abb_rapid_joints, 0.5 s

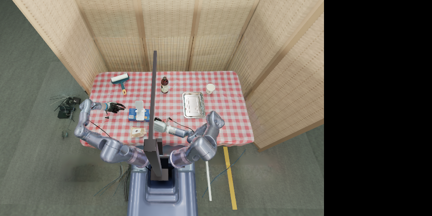R joints 51 -100 -1 -91 -93 54 -91, 305 31 104, 52 13 -85, -2 99 14, 83, tips -22 80 132, -30 149 141, -36 76 94, -43 81 71, -59 82 62. L joints -28 -84 -82 -47 -103 63 153, 401 294 138, -2 -99 -10, 63 7 -78, 53, tips 7 89 123, 23 132 140, 28 70 89, 39 77 69, 54 78 61. Camera -191 -40 1309, 45 3 -89, 2 -100 -2
T_ROB_R: MoveAbsJ [50.7,-100.2,-0.8,-91.3,-93.4,54.4,-90.7], vmax, fine, tool0;
T_ROB_R: g_MoveTo 82.6;
T_ROB_R: Set_thumb [-22.5,80.1,131.8];
T_ROB_R: Set_index [-29.8,149.1,141.2];
T_ROB_R: Set_middle [-35.6,75.9,94.0];
T_ROB_R: Set_ring [-43.5,80.9,70.7];
T_ROB_R: Set_little [-59.2,82.0,61.7];
T_ROB_L: MoveAbsJ [-27.7,-84.5,-82.4,-46.7,-103.0,63.1,152.5], vmax, fine, tool0;
T_ROB_L: g_MoveTo 52.7;
T_ROB_L: Set_thumb [7.3,88.7,123.0];
T_ROB_L: Set_index [23.5,131.8,140.2];
T_ROB_L: Set_middle [27.9,70.0,89.3];
T_ROB_L: Set_ring [38.6,76.5,69.3];
T_ROB_L: Set_little [54.3,78.2,60.6];

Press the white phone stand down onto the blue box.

T_ROB_R: MoveAbsJ [48.9,-97.5,-2.0,-94.6,-94.6,55.8,-92.0], vmax, fine, tool0;
T_ROB_R: g_MoveTo 87.2;
T_ROB_R: Set_thumb [-22.4,80.7,131.4];
T_ROB_R: Set_index [-29.9,148.4,141.3];
T_ROB_L: MoveAbsJ [-27.8,-84.4,-82.4,-46.8,-103.1,63.1,152.5], vmax, fine, tool0;
T_ROB_L: g_MoveTo 59.6;
T_ROB_L: Set_thumb [7.2,88.8,122.7];
T_ROB_L: Set_index [23.5,131.4,140.2];
